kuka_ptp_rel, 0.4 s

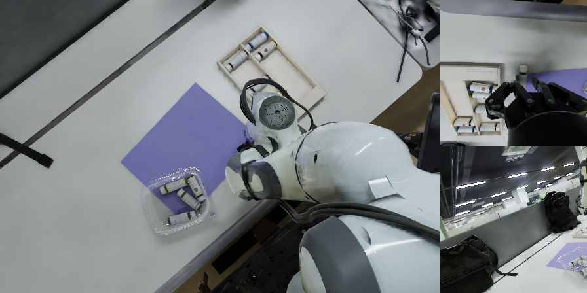R joints -30 28 5 -146 -5 173 -22, 398 -168 26, 0 2 -100, -2 100 2, 35. Camera 361 1 1001, 9 -8 -99, -66 -75 0

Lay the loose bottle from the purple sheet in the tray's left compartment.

PTP_REL {A1 -0.05, A2 -0.08, A3 0.02, A4 -0.13, A5 -0.09, A6 0.06, A7 0.05}
GRIP(35.6)
